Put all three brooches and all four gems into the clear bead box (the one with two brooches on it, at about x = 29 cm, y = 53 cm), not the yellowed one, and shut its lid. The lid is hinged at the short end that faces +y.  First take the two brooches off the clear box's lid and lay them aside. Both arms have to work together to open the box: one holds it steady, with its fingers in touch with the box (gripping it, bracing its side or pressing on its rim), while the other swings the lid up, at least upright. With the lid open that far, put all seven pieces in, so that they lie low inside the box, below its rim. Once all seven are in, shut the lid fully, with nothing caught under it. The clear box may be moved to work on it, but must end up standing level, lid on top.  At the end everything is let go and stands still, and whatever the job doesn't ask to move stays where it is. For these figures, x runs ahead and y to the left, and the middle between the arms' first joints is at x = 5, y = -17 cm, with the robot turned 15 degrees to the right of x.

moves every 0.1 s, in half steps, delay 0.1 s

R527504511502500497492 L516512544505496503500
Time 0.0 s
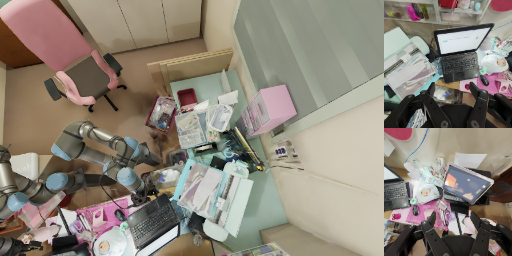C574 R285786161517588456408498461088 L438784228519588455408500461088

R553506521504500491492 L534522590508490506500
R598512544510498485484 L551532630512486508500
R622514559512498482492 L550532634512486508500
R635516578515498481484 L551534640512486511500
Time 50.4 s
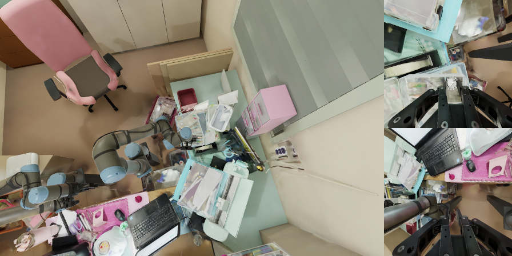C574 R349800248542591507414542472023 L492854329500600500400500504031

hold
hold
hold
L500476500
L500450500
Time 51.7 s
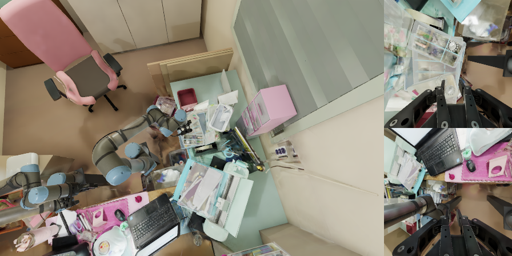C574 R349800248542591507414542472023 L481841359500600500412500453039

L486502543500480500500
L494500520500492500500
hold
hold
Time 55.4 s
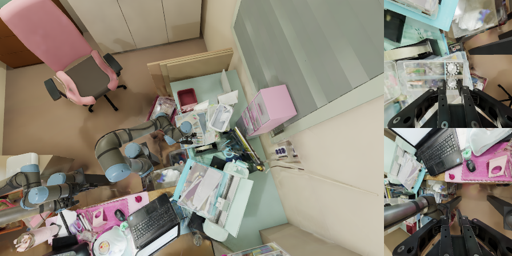C574 R349800248541591507414542472023 L492854339500600500400500503031

L498480499
L498458499
L498430513
L498420528
L492444569500500500508
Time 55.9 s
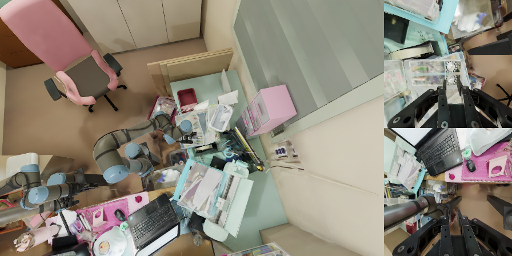C574 R349800248541591507414542472023 L492844341500600500400500503031

L487476599500500500508
L488502598500500500510
L492502574
L497500537
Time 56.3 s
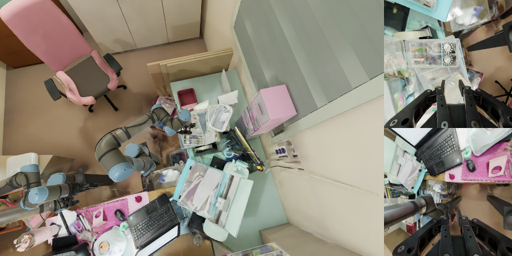C574 R349800248541591507414542472023 L489842357500600500400500503041

L499498516
hold
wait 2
L502514501
L502528501
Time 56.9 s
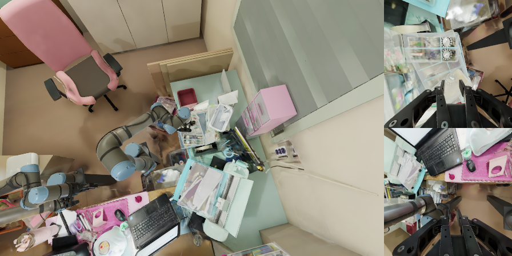C574 R349800248541591507414542472023 L489842359500600500400500503041

L500540500
L498536499
L498526499
L498518499
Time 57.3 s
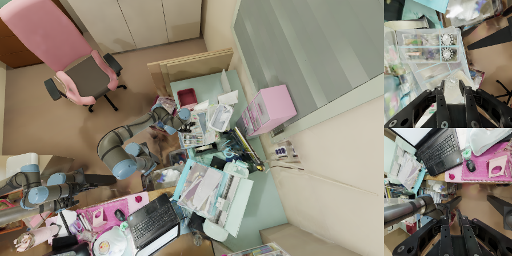C574 R349800248541591507414542472023 L489848359500600500400500503041

L500508500500500500469
L498506499500500500469
L498502499500500500470
L498502499500500500484
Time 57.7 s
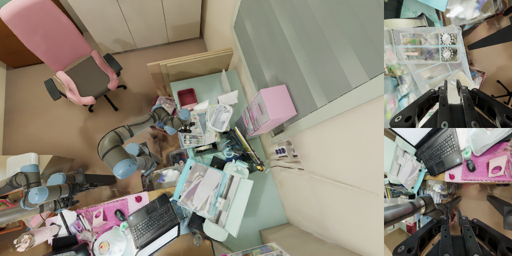C574 R349800248541591507414542472023 L489849359500600500400500503026

L498502499499500502484
L498502499499500502484
L499478497
L502456494
L528448461
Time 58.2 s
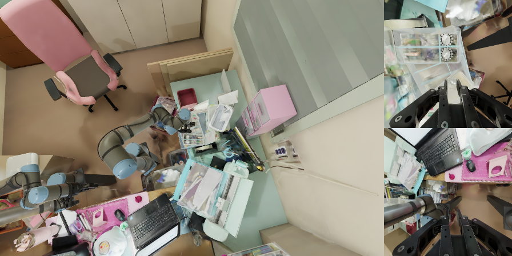C574 R349800248541591507414542472023 L489846358499600499400499503026

L552460426
L569484400
L569502400
L547540433
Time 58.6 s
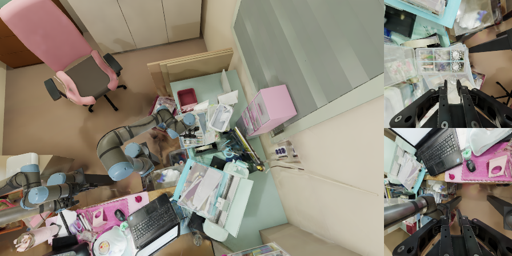C574 R349800248541591507414542472023 L500842343500600500400500503026

L527564467
L503570495
L502556497
L498528499500500500514
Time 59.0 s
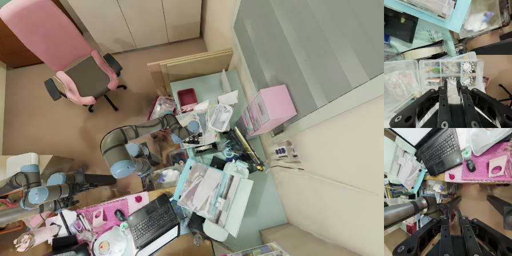C574 R349800248541591507414542472023 L503852339500600500400500503026

L500514500500500500509
L500500500500500500509
hold
hold
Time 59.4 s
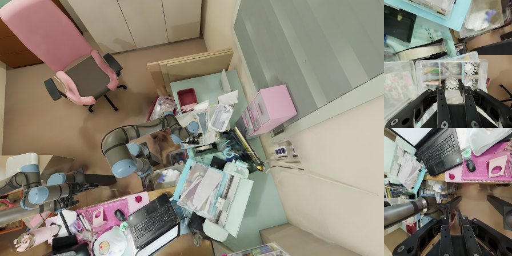C574 R349800248541591507414542472023 L503854339500600500400500503035

hold
hold
L500476500
L500450500
L502428526501482498500
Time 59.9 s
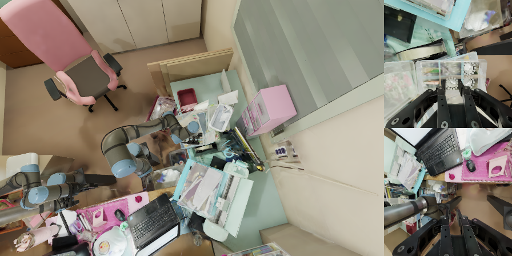C574 R349800248542591507414542472023 L503850339499600500400499503035

L506424549501464498500
L511452596501432498495
L514478620500412500495
L516504638500400500492
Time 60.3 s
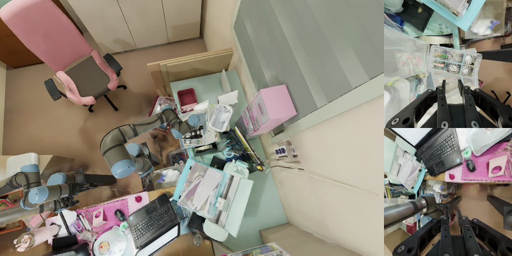C574 R349800248542591507414542472023 L504841350500600500403500475033

L517502636500400500500
L512504611500420500495
L509502588500438500500
L503502543499470502500
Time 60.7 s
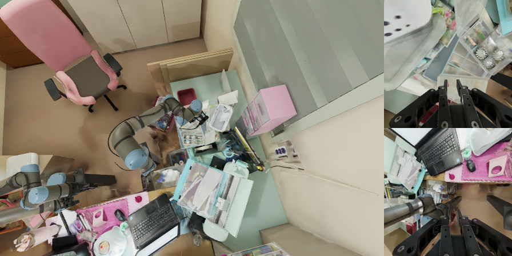C574 R349800248542591507414542472023 L507841374500600500435500424025

L501502520499486502500
hold
hold
hold
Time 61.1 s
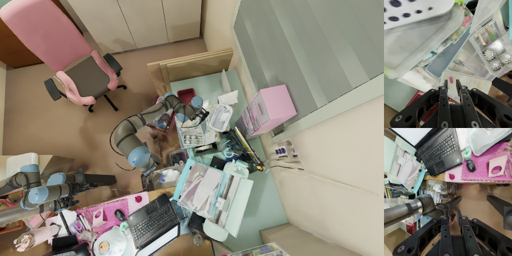C574 R349800248542591507414542472023 L507842376500600500440499420025

hold
L500516500
L500530500
L498540499
L498536499
L498526499
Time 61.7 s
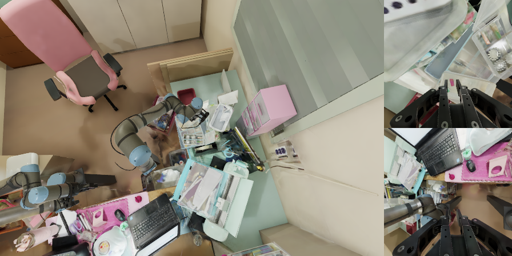C574 R349800248542591507414542472023 L508847376500600500440500420025

L498518499
L498510499500500500475
L498506499500500500475
L498504499500500500476
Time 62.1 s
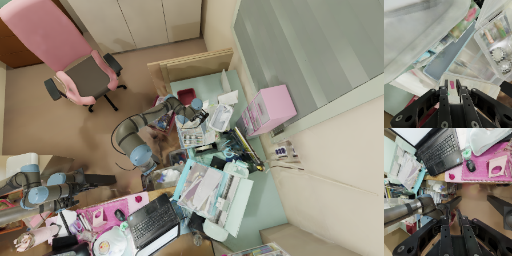C574 R349800248542591507414542472023 L508849376500600500440500420009

L498502499500500500491
L498502499500500500493
L498500499500500500493
L498500499500500500493
L499478497
L499454494500502500493
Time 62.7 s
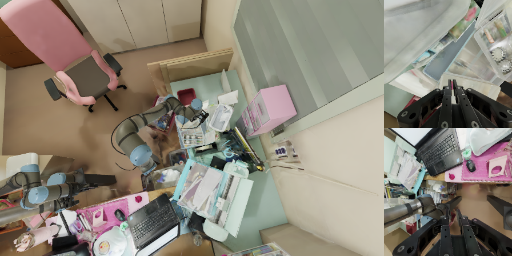C574 R349800248542591507414542472023 L507849376500600500440499420008

L495446453500528500493
L487458412501552498493
L481480374501572498493
L479490369500574500493
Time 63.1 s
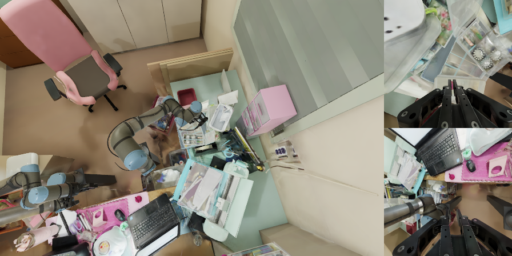C574 R349800248542591507414542472023 L505842366500600500425500434008

L482498365500576500493
L479498366500576500493
L479504369501574498493
L482508372500572500493
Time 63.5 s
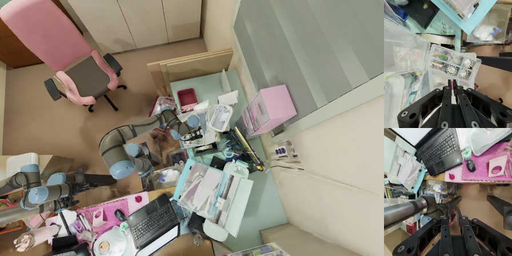C574 R349800248542591507414542472023 L501841339500600500402500482008

L489538416500546500493
L494562458500522500493
L500568493
L501554496
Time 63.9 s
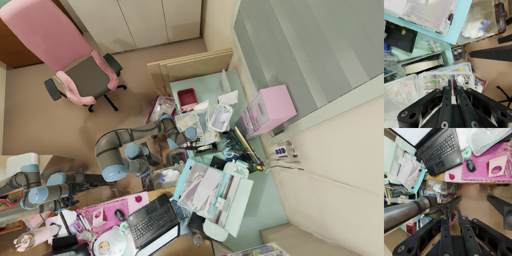C574 R349800248542591507414542472023 L499850328500600500400500503008

L501528498500502500514
L501512498500502500508
L501500498500502500508
hold
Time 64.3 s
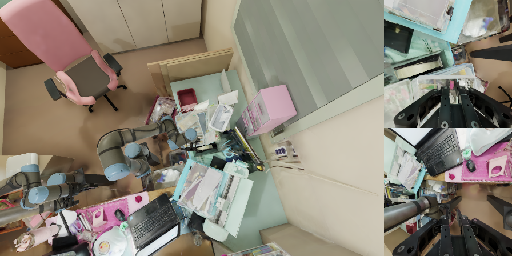C574 R349800248542591507414542472023 L499854328500600500400500503016

hold
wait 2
L500478500
L500456500
L502430518498512499500
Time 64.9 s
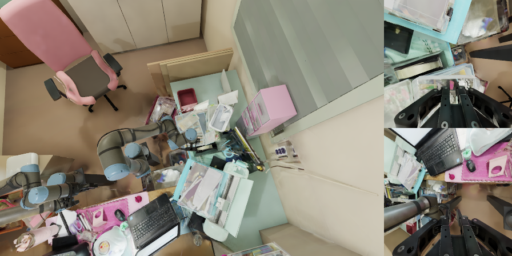C574 R349800248542591507414542472023 L499852328499600500400499504016

L504422537498526499500
L510444579501560498500
L513474607501586498500
L513500629500602500505
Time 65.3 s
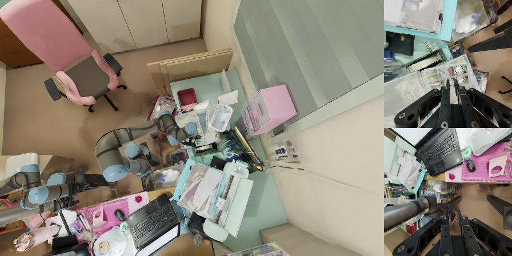C574 R349800248542591507414542472023 L501841339500600500407500536016

L513500629500600500505
L512500626500600500507
L512500626500600500500
L512502626500600500500
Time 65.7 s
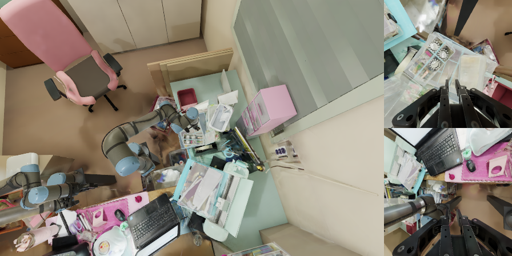C574 R349800248542591507414542472023 L503841363500600500447500585023

L512504626500598500500
L510502600500578500500
L508500575500558500500
L503500535500528500500
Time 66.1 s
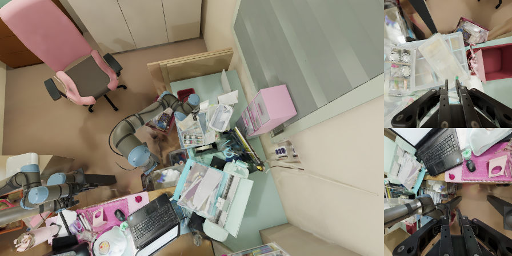C574 R349800248542591507414542472023 L505842381500600500497500600023

L502500516498512499500
hold
hold
hold
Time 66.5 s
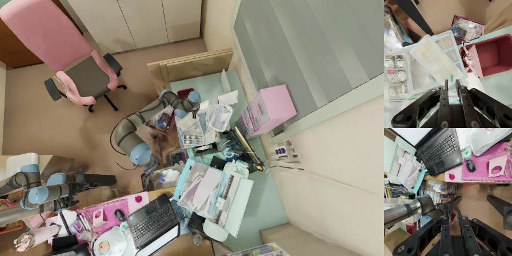C574 R349800248542591507414542472023 L505842383500600500502500600023

hold
L499514502500496500500
L500530500500494500500
L498540499
L498538499
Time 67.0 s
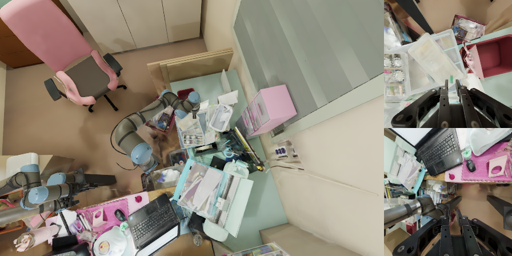C574 R349800248542591507414542472023 L505846384500600500499500600023

L498526499
L498518499
L498508499500500500478
L498506499500500500478
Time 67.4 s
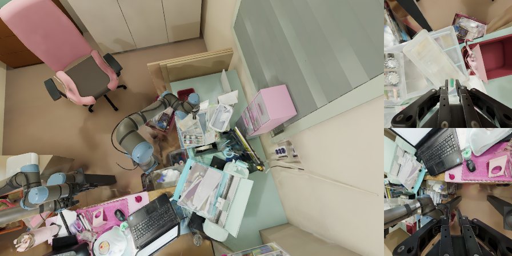C574 R349800248542591507414542472023 L505849383500600500499500600022

L500504500500500500479
L500502500500500500493
L498502499500500500493
L498502499500500500493
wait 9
L499476494499496502492
L498452492499494502492
